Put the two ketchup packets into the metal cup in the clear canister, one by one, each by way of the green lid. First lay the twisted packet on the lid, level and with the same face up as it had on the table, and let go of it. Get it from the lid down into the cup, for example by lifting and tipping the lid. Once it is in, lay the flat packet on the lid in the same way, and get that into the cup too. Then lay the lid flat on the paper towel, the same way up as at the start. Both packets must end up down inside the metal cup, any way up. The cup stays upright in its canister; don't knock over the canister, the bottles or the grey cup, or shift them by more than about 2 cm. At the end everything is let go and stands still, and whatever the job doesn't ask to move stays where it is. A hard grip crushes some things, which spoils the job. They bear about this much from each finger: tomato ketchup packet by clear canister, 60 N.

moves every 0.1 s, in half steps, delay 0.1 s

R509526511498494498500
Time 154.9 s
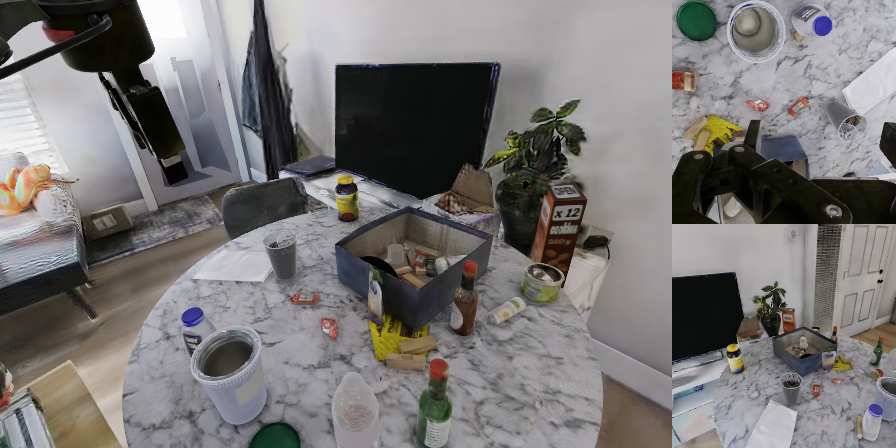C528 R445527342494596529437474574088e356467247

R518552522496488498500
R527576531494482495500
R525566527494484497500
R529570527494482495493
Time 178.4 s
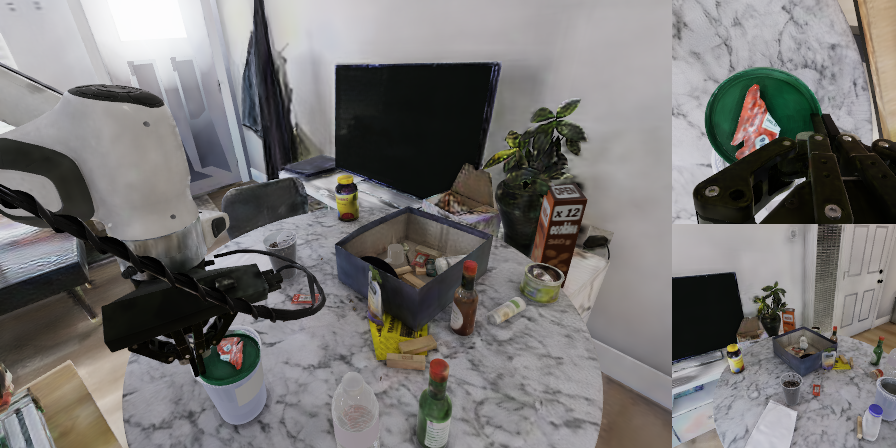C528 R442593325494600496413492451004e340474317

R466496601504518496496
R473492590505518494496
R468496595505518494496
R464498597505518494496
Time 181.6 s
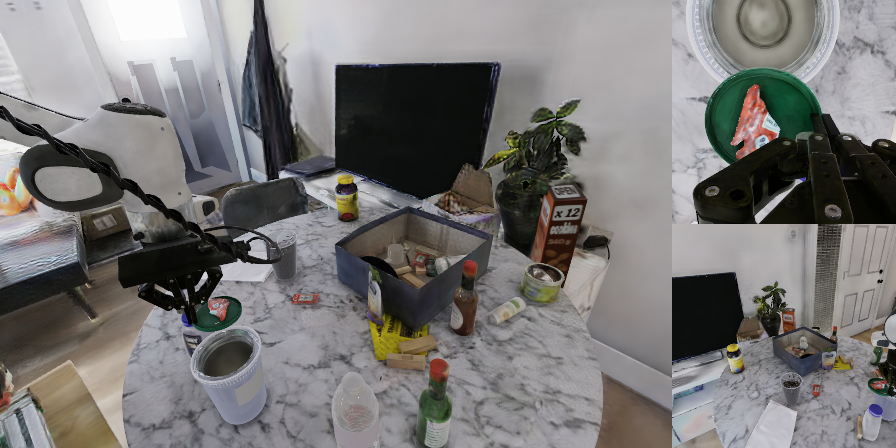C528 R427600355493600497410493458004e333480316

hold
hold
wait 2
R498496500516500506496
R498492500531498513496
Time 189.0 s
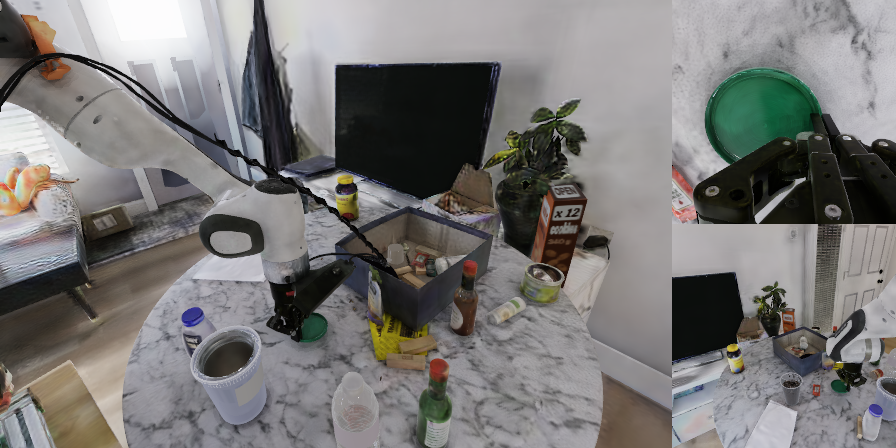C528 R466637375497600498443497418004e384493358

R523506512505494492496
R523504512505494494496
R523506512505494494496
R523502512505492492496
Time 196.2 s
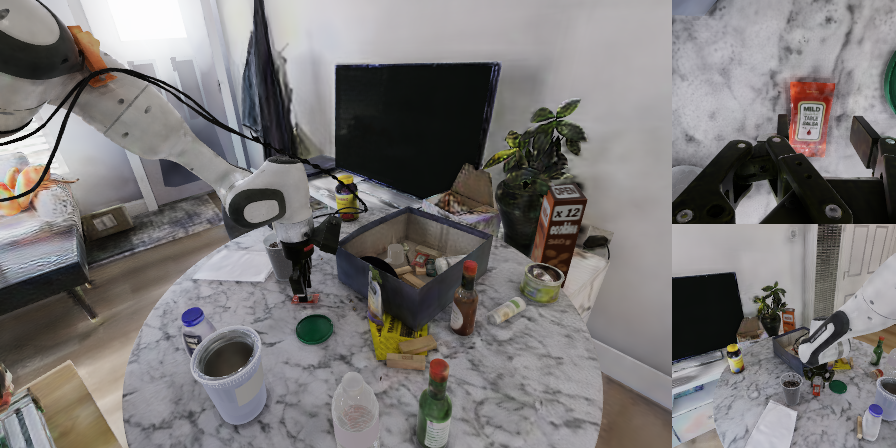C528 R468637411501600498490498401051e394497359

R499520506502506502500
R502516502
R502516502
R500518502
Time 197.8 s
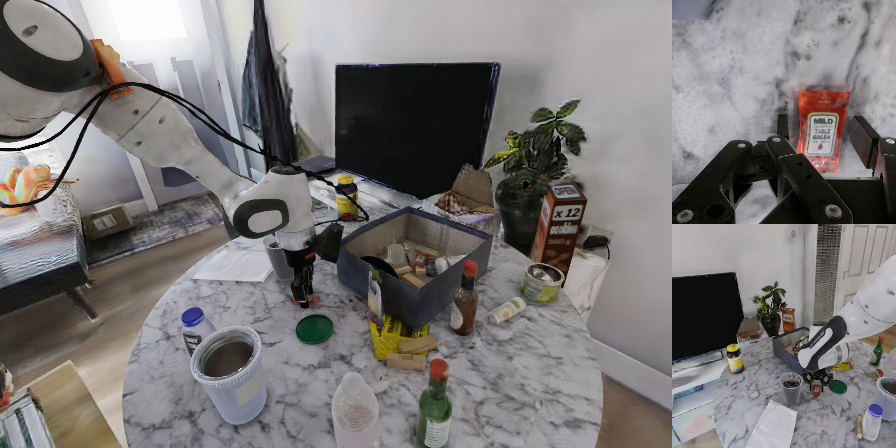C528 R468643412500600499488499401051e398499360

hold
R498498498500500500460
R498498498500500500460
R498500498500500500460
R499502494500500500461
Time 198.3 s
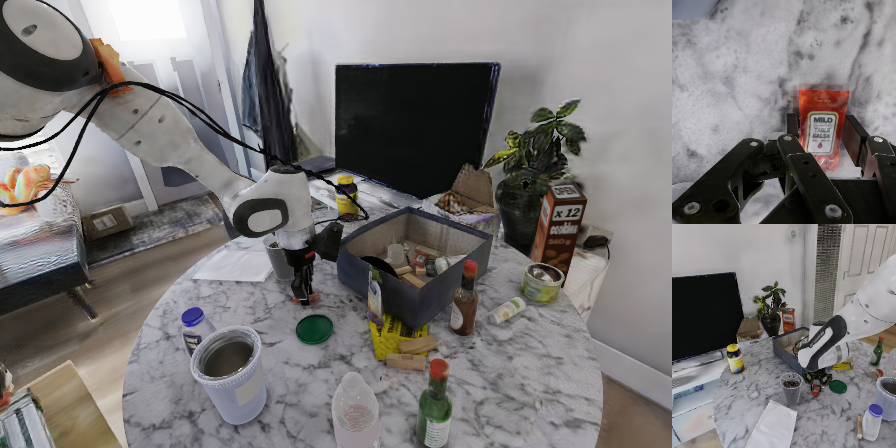C528 R468642412501600500488500401035e398499360

R497502494500500500465
R497502494500500500466
R499502494500500500466
R499502494
R499502494
R499502494
R498502496
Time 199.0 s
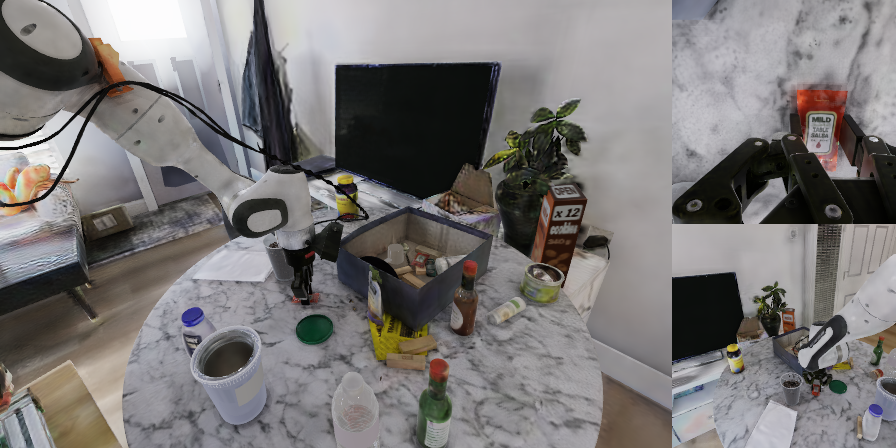C528 R468642412501600500488500401034e398499360

R498494496
R498486498
R504460480500504502490
R512434465500508500490
R521434446500522500490
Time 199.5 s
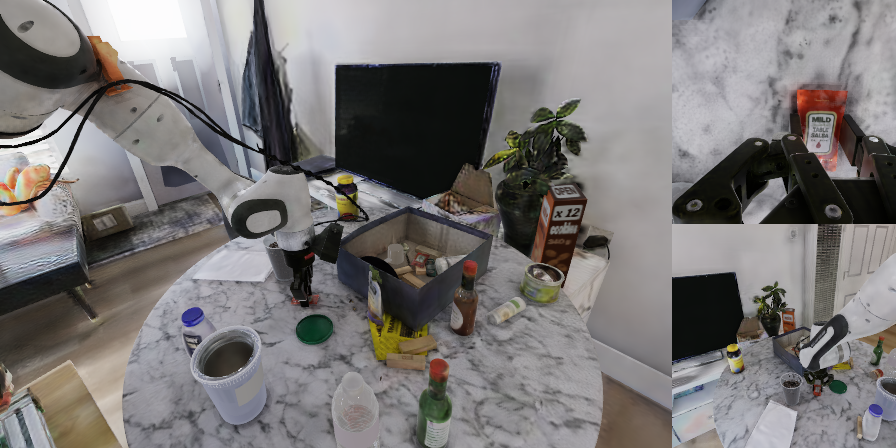C528 R468642410500600499486499401034e398497359

R527440434502534500490e507438467
R525454428502544500490e509446469
R525468426502550500490
R527474430502550500490
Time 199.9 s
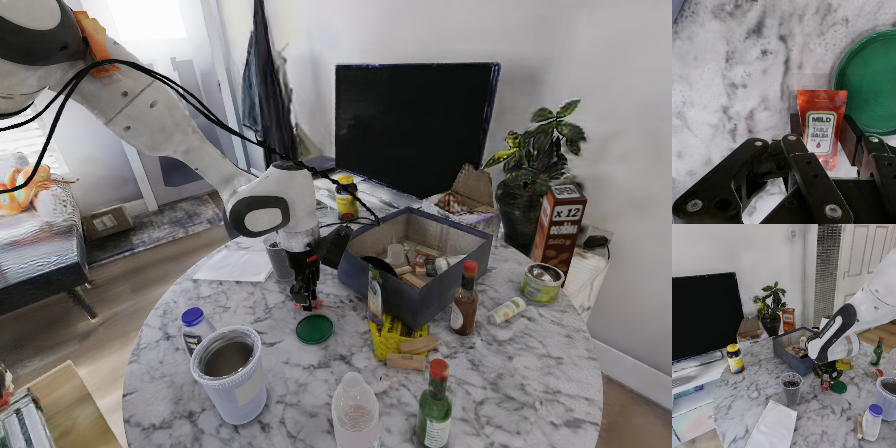C528 R472636397500600498468498405034e400491356

R528476440504548498490
R524476460506538499490
R521482472506530499490
R518486482506522499490
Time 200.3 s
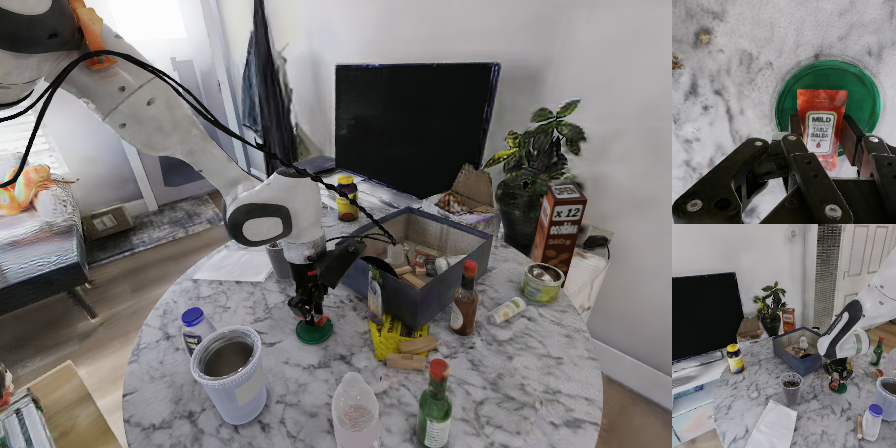C528 R475637388499600497451497413034e402489354

R519488488506518499490
R519488492506514497490
R520488498506512497490
R518488502506510497490
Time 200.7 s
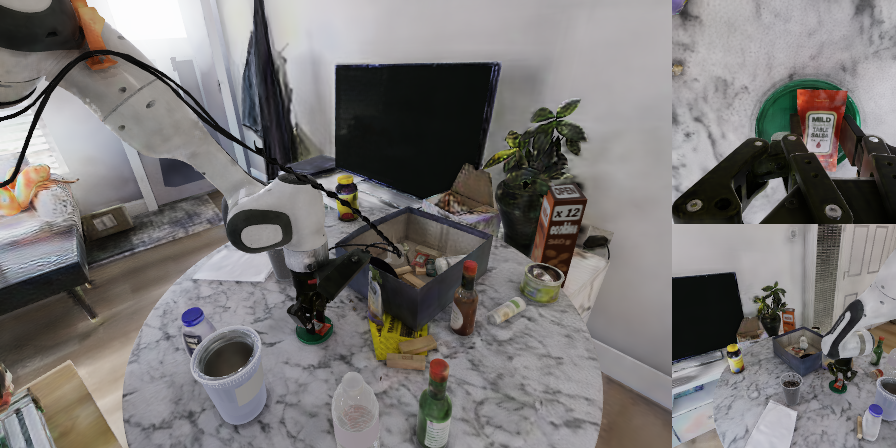C528 R476638383499600497445497417034e403488354

R517492510506508499490
R515496514506506499490
R515500516506506499490
R514500518506504497490
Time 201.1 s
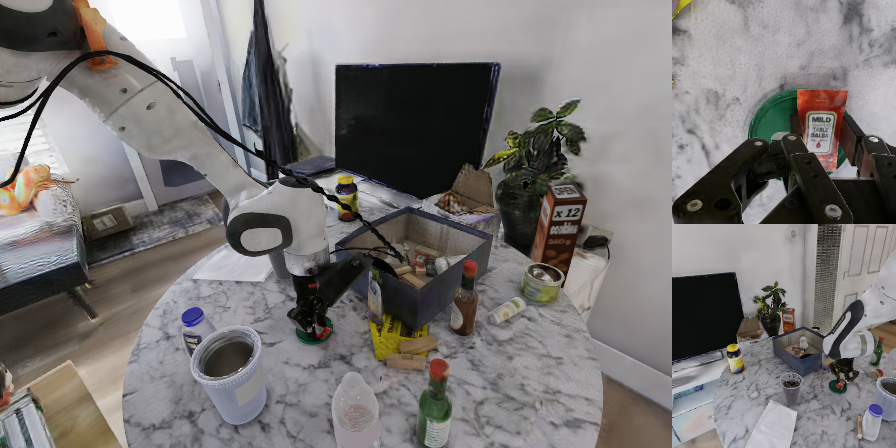C528 R476638381499600497443497418034e403489354

R516498518506504497490
R518496518506502497490e508502499
R518494518504502496490
R518494518504502496490
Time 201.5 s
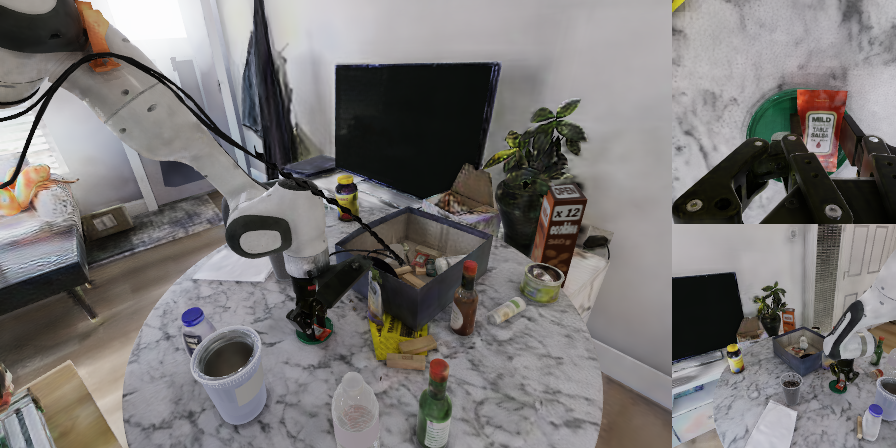C528 R476639381499600498442497419034e404489354

R518490518
R516492520
R512492517
R509494511
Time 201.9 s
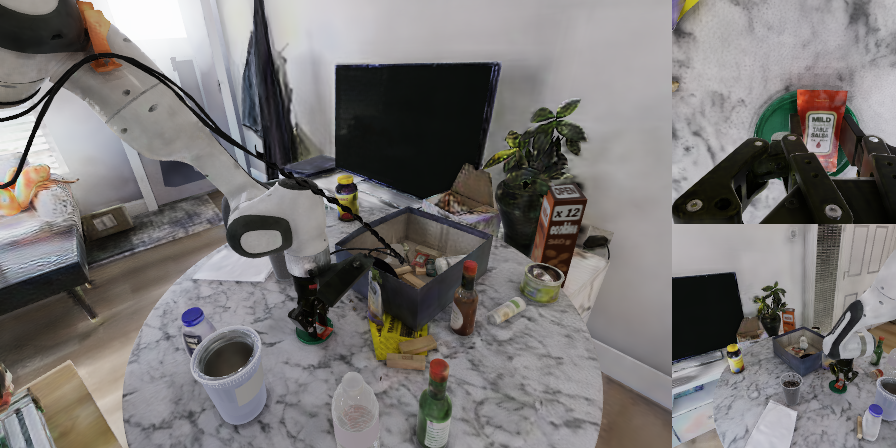C528 R477639382500600499442499419034e404489353

R506498505
hold
hold
hold
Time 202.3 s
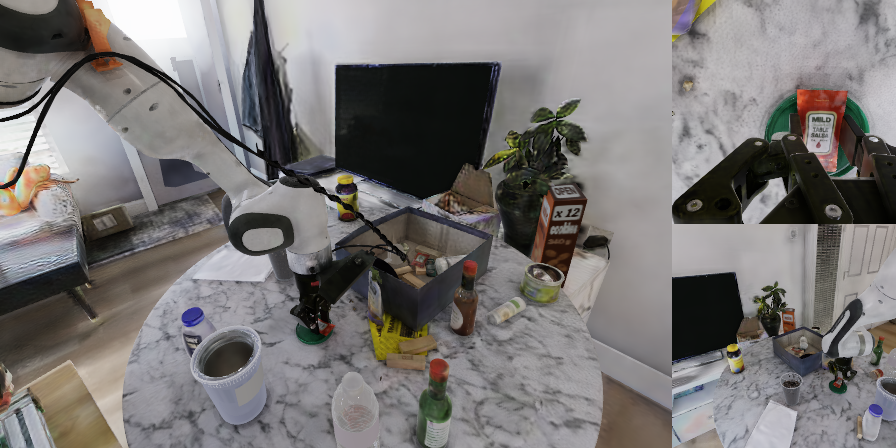C528 R478638383501600500441500419034e404489353

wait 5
R498508500
R498512500
R498510502500500500514
R498508504500498500512
R497504506502498500512
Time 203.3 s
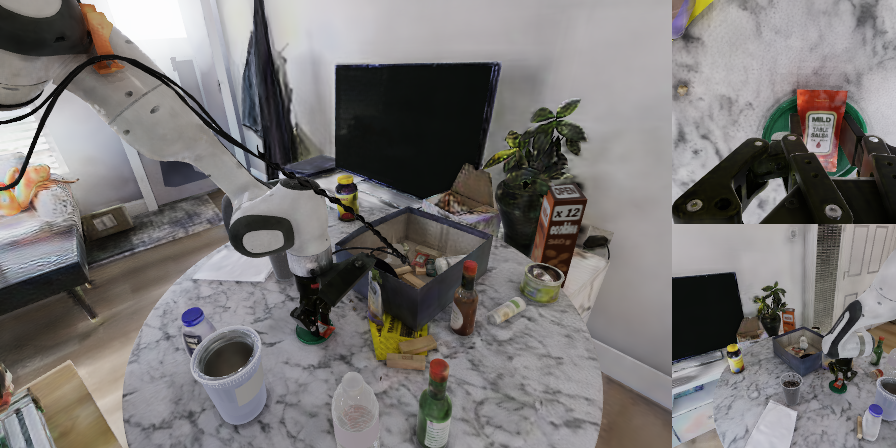C528 R478639383500600499441500419036e404489354

R497502506502498500507
R497502506
R497502506
R497502506
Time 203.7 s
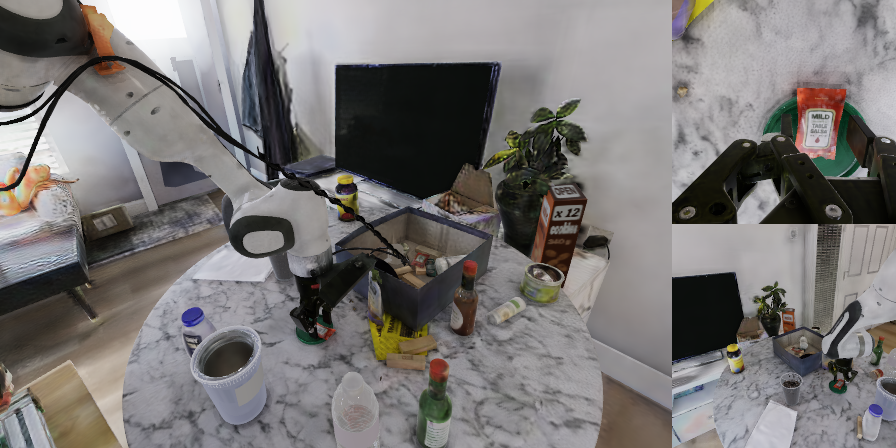C528 R478639383501600499441500420046e404490354

R498502504
hold
hold
hold
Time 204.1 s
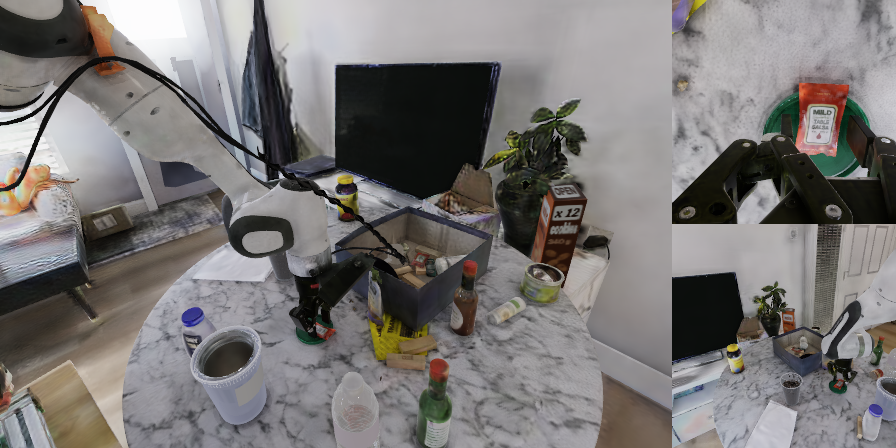C528 R478639383500600500442500419046e404490354

R502474498
R502448498
R478448482500500500486
R451454469500500502486
R436466459498500504488
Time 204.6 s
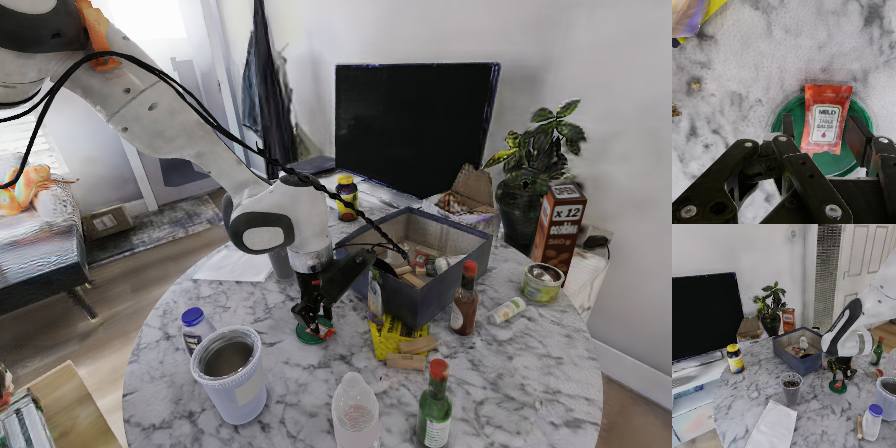C528 R478637384501600501441501419039e404488353

R434482455498500502487
R442492458498500500489
R455494465498500500491
R468502477e502478484
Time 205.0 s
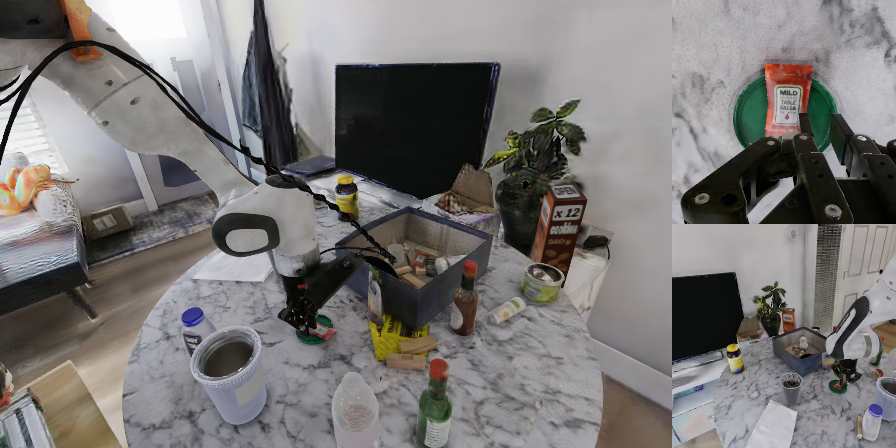C528 R471637379499600499441499419021e401485352

R479504486e507486489
R485504490
R491504491
R495506489
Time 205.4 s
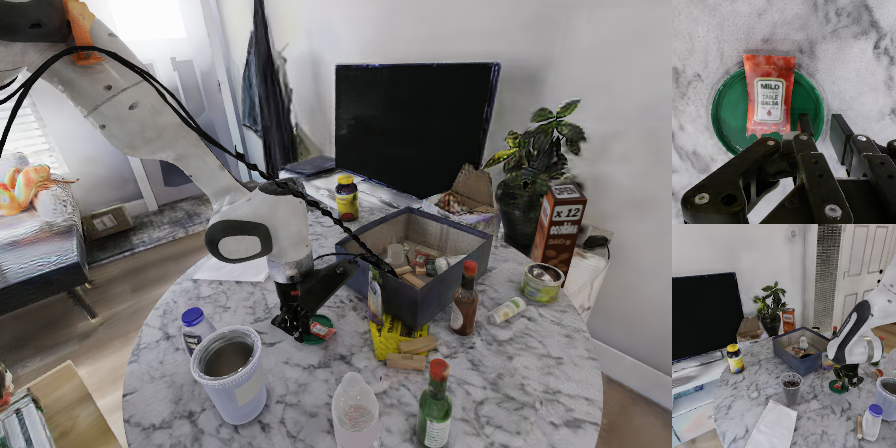C528 R468639378499600499442498419021e402485352

R497506490
R499510490
R501514490
R501512492
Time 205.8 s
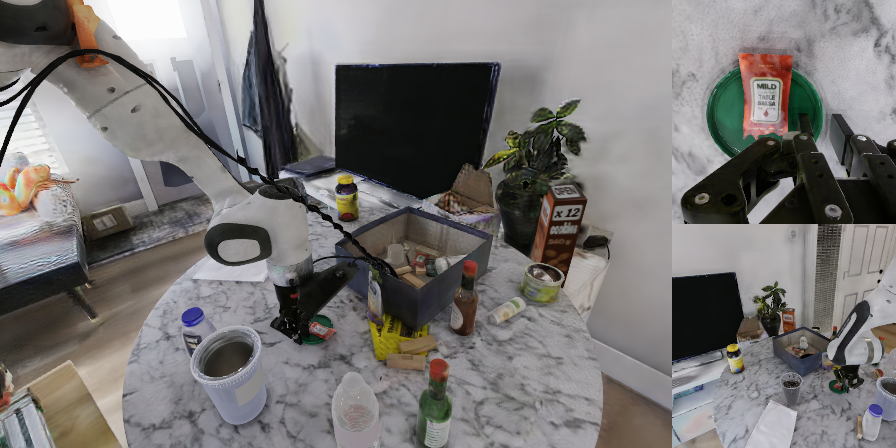C528 R468640378498600500441499419021e403485352

R503508494
R502504496
R503504494
R503504494
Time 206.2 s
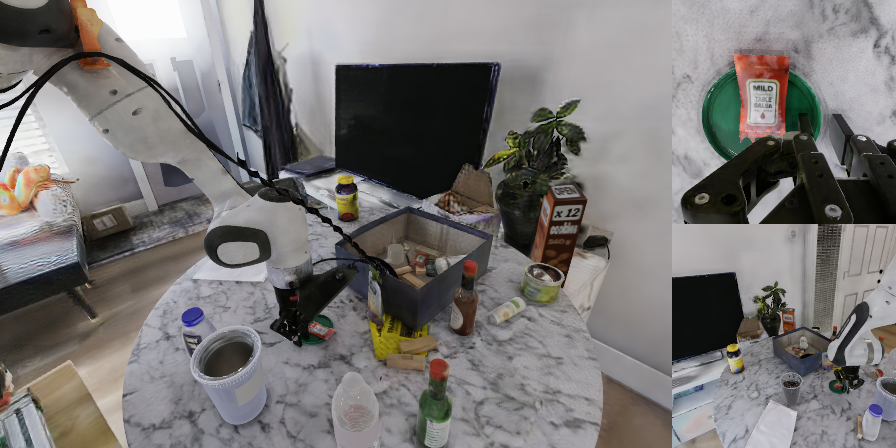C528 R467641378499600500441499419021e403486352

R503504494
R501504494
R501504494
R499504494
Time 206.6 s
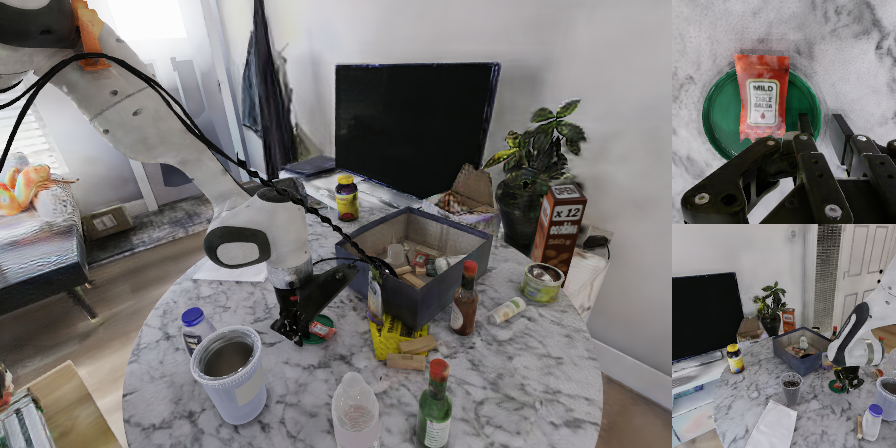C528 R468641378499600500441500419021e403486352

R499504494
R499504494
R499502494
R499502494
R499504494
R499504494500500500479
R499504494500500500479
R497504494500500500481
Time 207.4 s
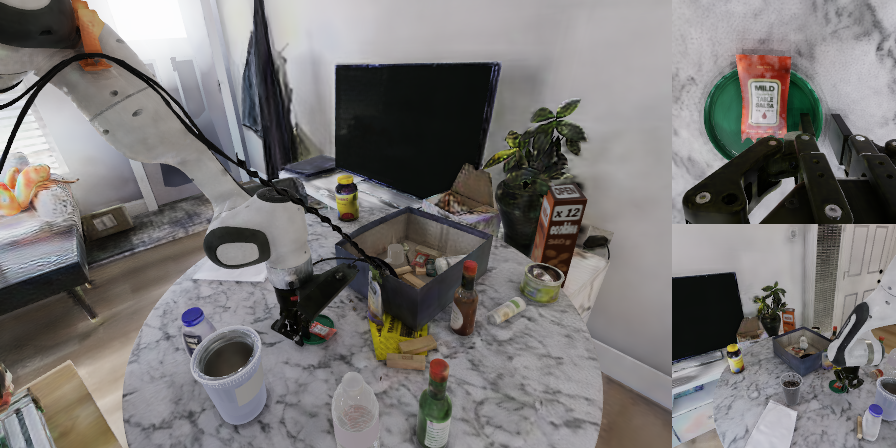C528 R468641378500600500441500419014e403486352

R495504493498500502491
R492504495
R492504495
R492504495
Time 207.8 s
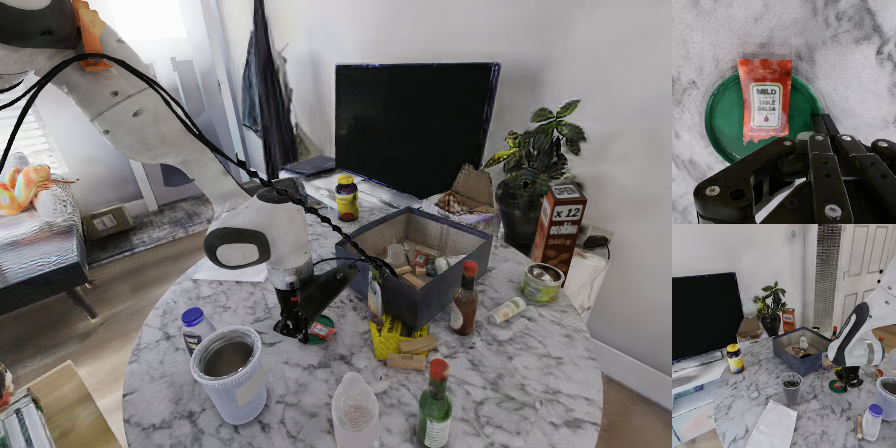C528 R469641377500600500441501419003e403486352

R492504495
R492504495
R492504495
R492504495
R492492495
R492482495
R488450497
R484418498
R474374503
R458340514499504506497
R454364514503506508497
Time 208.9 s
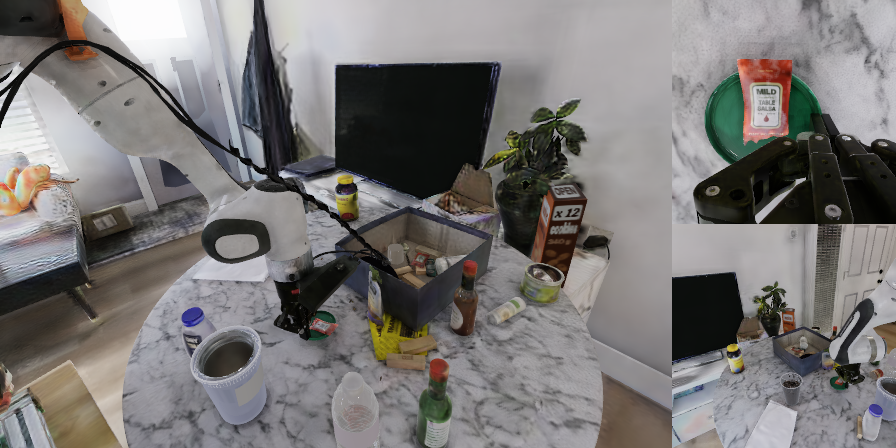C528 R470632377503600497443500418003e399481348

R445360511503508508497e471390391
R443358502503508510497
R440344498501510510497
R432332497503510512497
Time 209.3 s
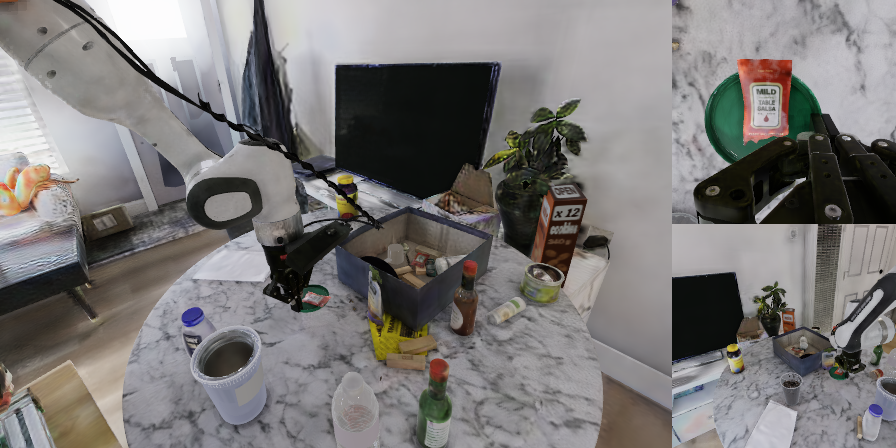C528 R468617379504600497442500418003e394470339

R434374495503510512497
R412400475505510515497
R408426459503510514497
R408444455503508514497
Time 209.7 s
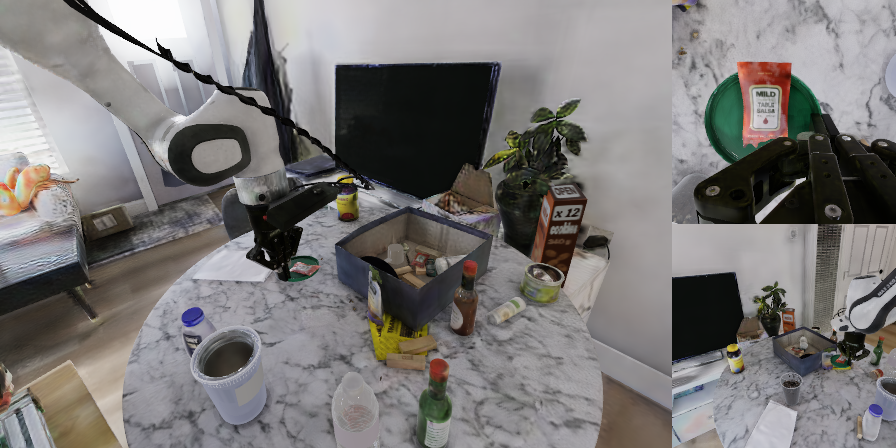C528 R464598379506600496440500420003e394458321

R393470449506508519497
R385486442508510523497e616482303
R393492443508510521497e589494332
R401492442506510517497
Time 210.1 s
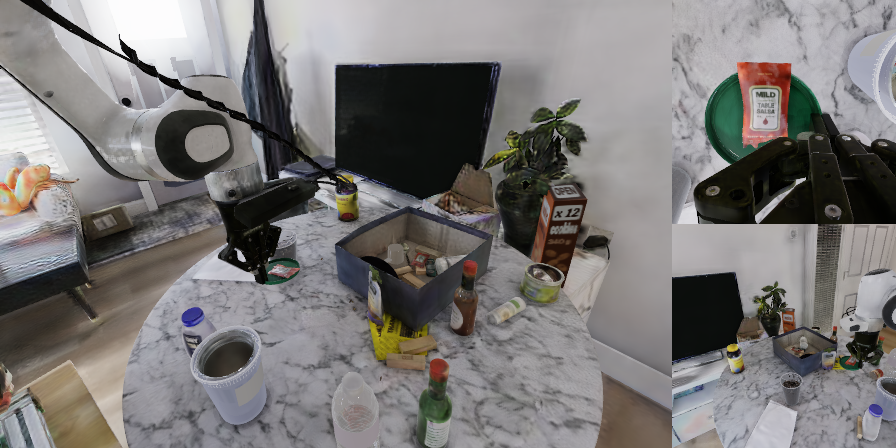C528 R452595370503600494439497421003e405452298

R408492439505508511497
R417494442503508508497
R416496437503508508497
R416496433501508506497
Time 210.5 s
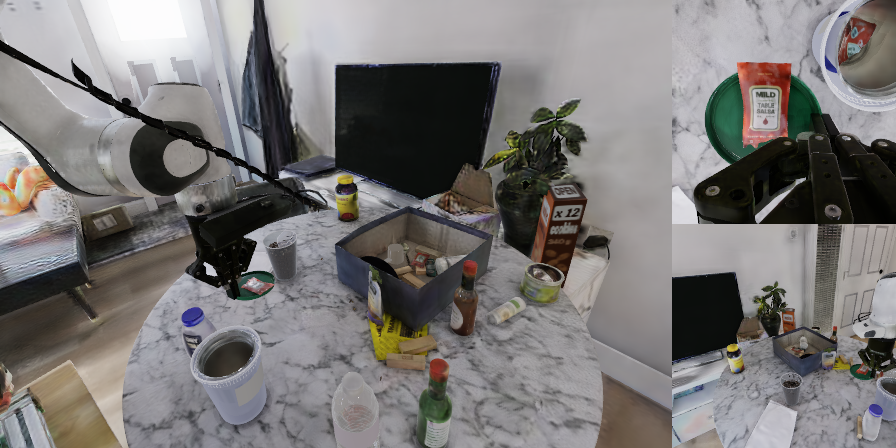C528 R442596364500600495438496422003e409452286

R424496436501508506497
R430500439502506504497
R439500446502506504497
R446502452502506502497
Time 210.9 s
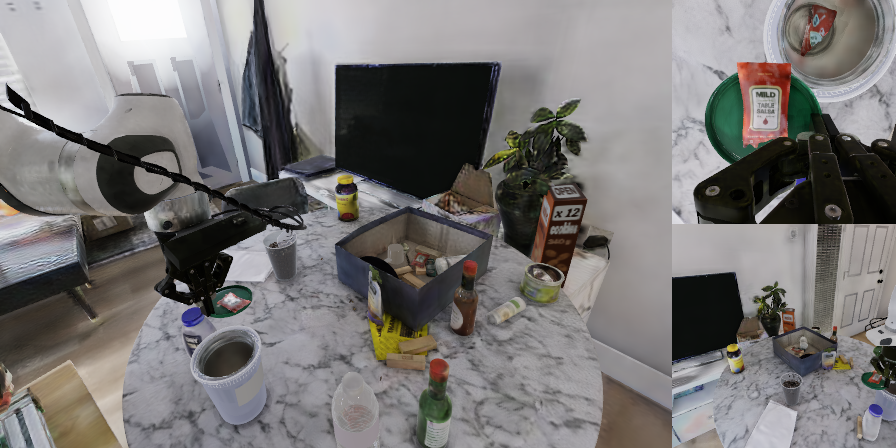C528 R433597356498600495436495423003e409453276

R458500462502506502497
R465500468
R471502473
R474502477
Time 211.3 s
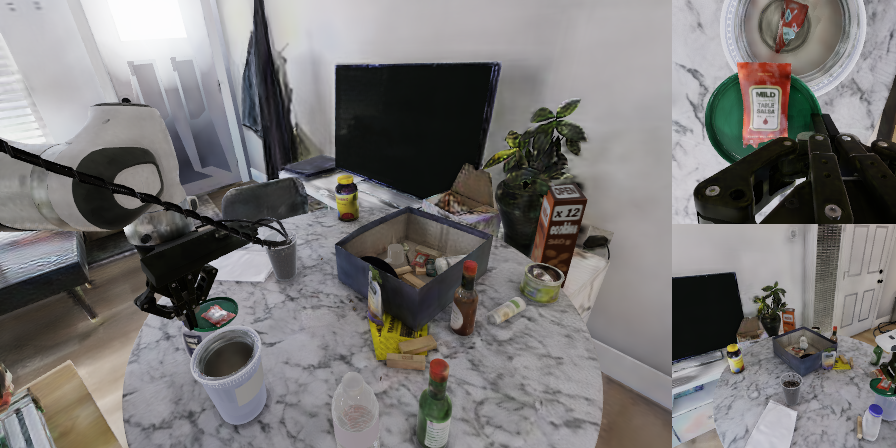C528 R428599350497600495436494423003e409453271

R478502480
R479502484
R479502484
R479502484
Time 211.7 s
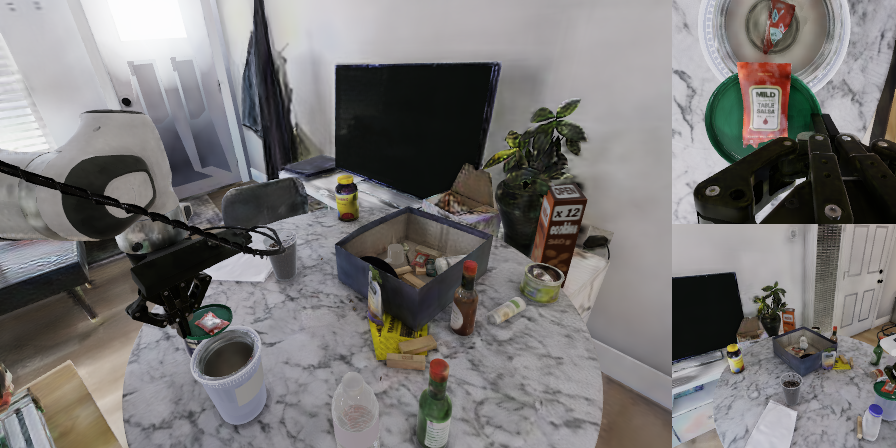C528 R426600348496600494436493424003e409454269

R481498488e514514459
R485496492e514514461
R488494497
R490494497
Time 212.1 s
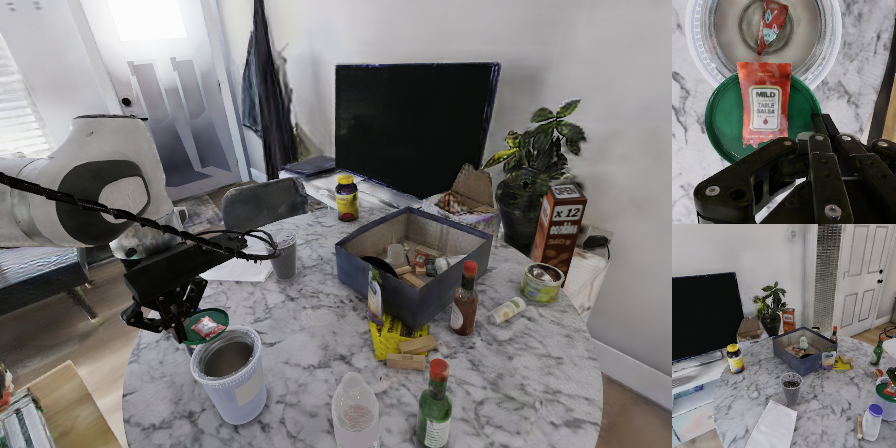C528 R424601346497600494436494423003e408454269

R490494497
R490496497
R488496497
R490496499
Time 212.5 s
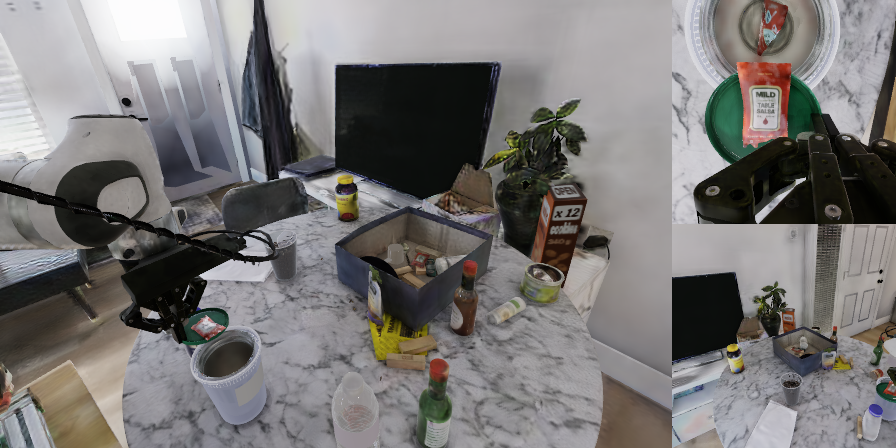C528 R424601346497600496435495424003e409454267

R492496501
R496498500
hold
hold
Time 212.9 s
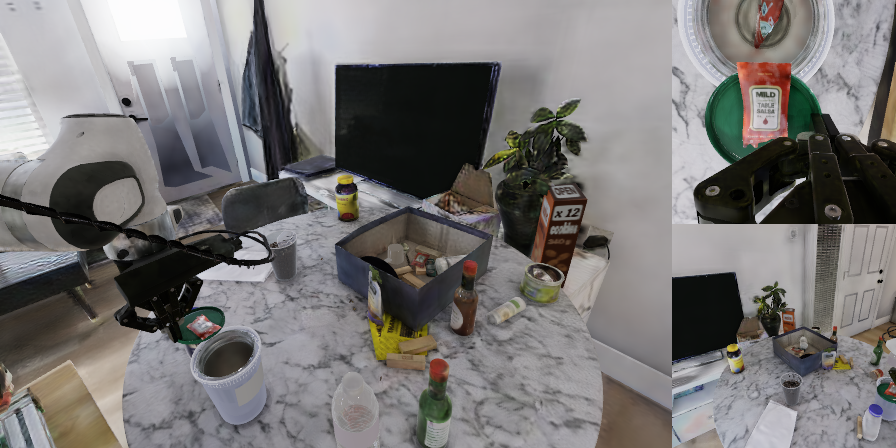C528 R423600346496600497434495425003e410456264

R504502498
R506500499
R506500501
R506500501
R506500501
R506500501
R506500501
R504500500
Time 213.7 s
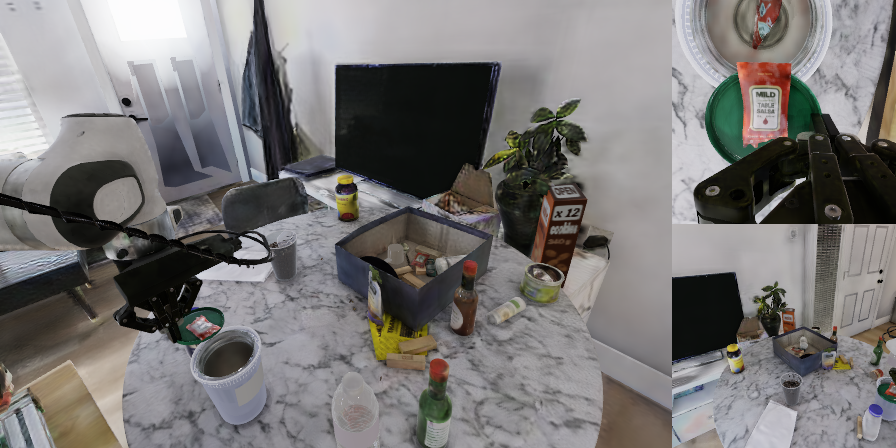C528 R423600346496600496434495425003e410456263

hold
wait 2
R502498500509498511497
R502494502522498524497
R502490502532498537497
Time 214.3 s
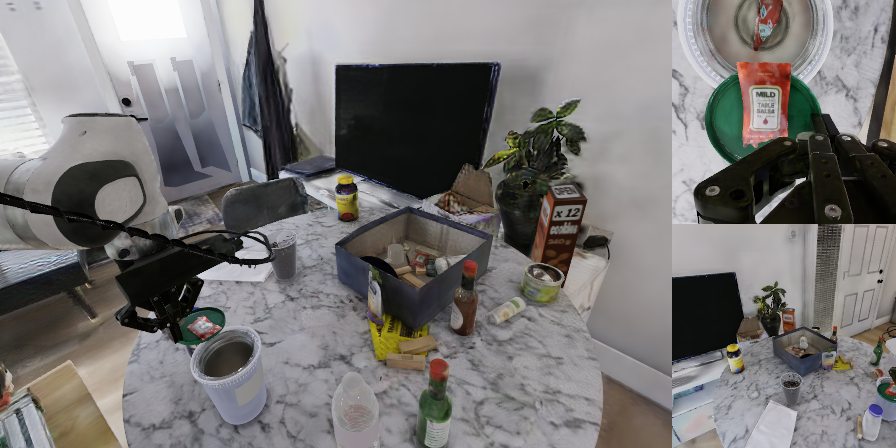C528 R424600345495600497434494425003e411456262

R495484510542500546497
R488476515547500549497
R484470519549500549497
R484464519551500549497
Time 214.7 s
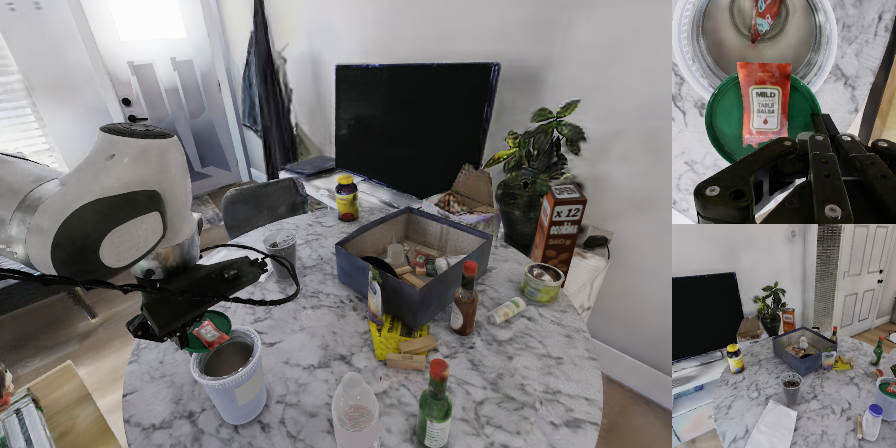C528 R426601343478597510435493424003e415462252

R484462517549500551497e523620354
R488460515551500551497e520628359
R490458517553500552497
R492456519555500552497
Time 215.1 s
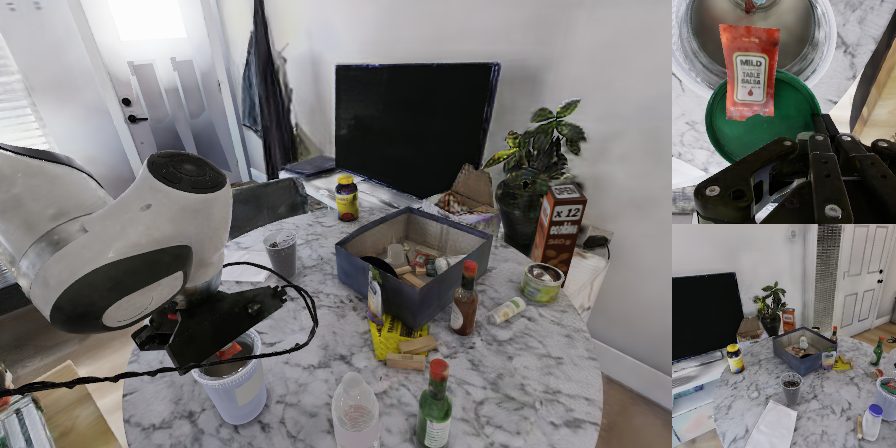C528 R427599342455585528436492423003e419476234

R496456520555500550497
R496460522543500536497
R495466526532500523497
R495470526523500512497
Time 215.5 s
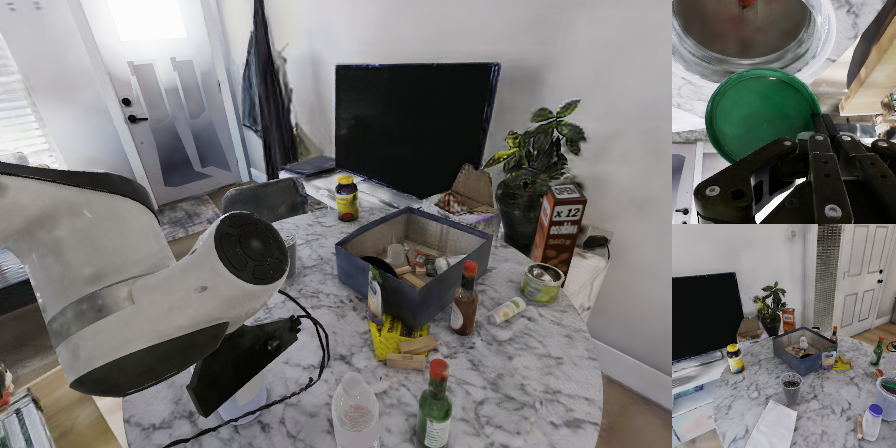C528 R427597341442571540438492422003e420487224

R494476523517500508497
R496480520514500505497
R496482518514500505497
R499486514512500503497
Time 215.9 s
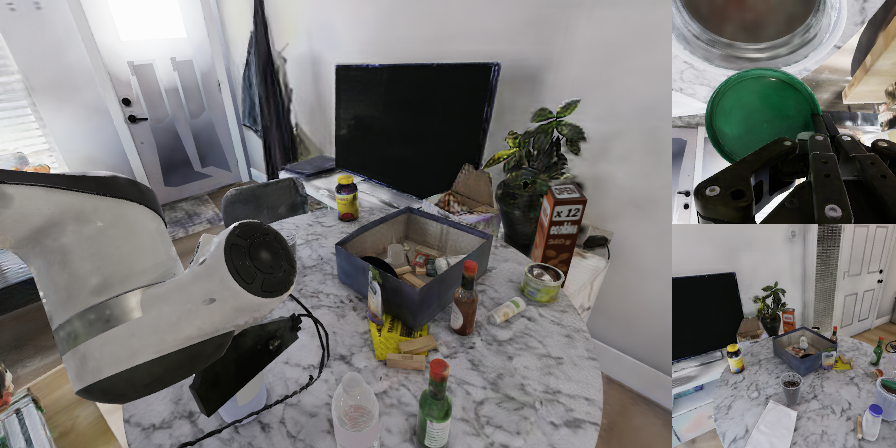C528 R426595343440567543438494422003e420491222

R499490508508500503497
R500494504
hold
hold
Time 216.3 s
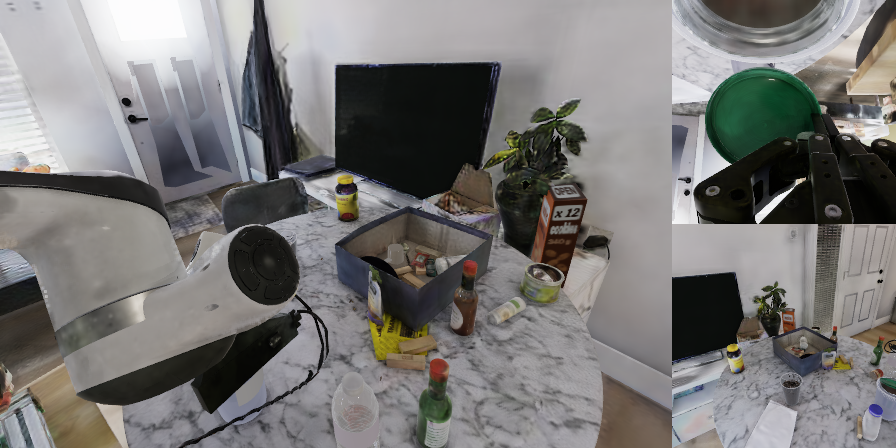C528 R426593344438564546438497422003e420492221

hold
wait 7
R491500525487504487497
R483498553476506476497
R472498578466510462497
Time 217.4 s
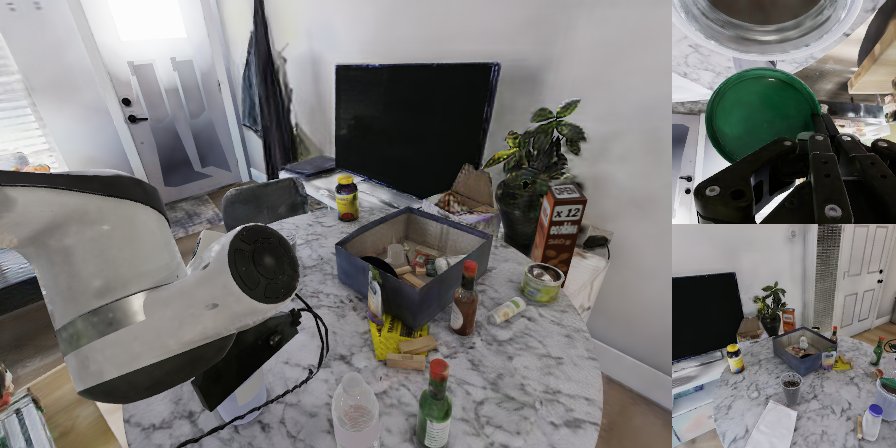C528 R426592346440565546437497422003e421491222

R463506587458508456497
R459514584453506451497
R462520581453506449497
R470524581453508449497e510362706
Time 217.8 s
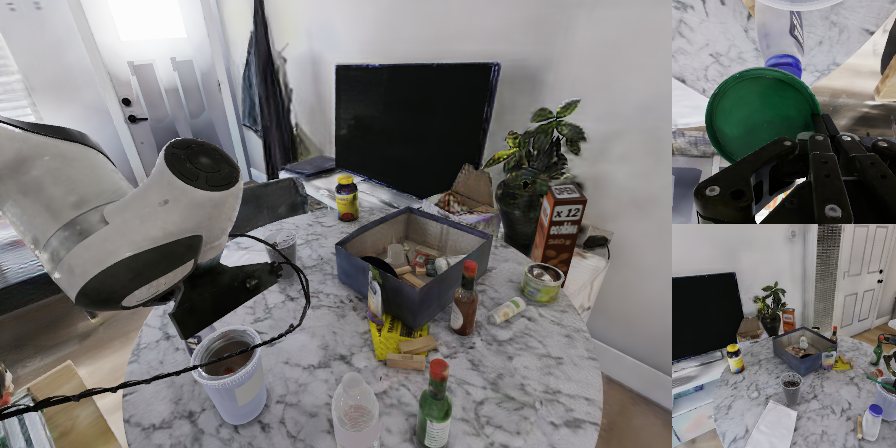C528 R421589360453580538433496426003e426480235

R476526582457508449497e487374716
R487524567466506458497
R495524574472506461497
R496524580475506465497
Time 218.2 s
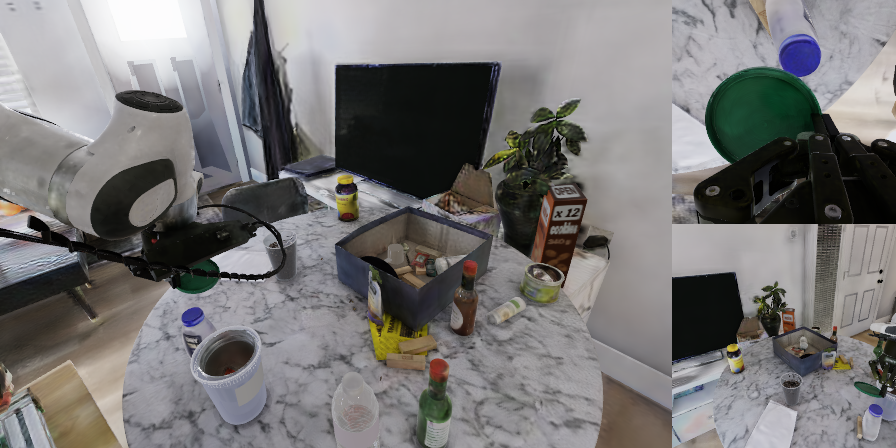C528 R415590371470593522430494429003e428465260

R491522594477508468497
R492518576485506472497
R494524582488504475497
R496530584490504479497
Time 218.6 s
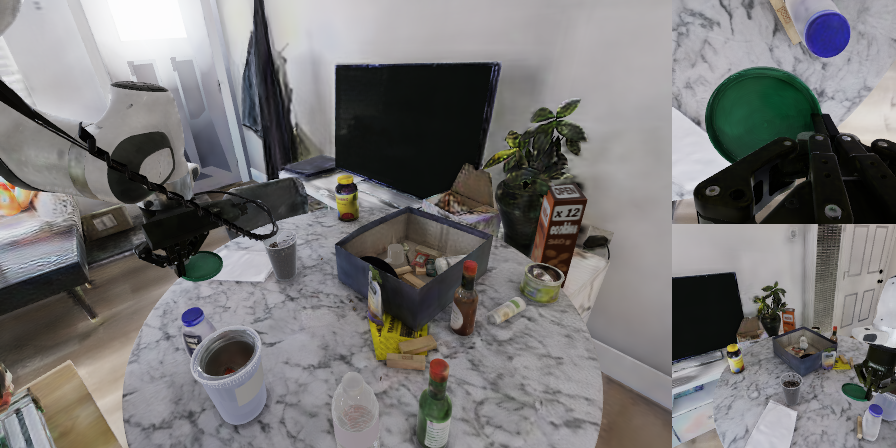C528 R413592381481597512428495431003e423457281

R493534588492504483497
R500524576496502481497
R506512561500500482497
R508508557502498482497
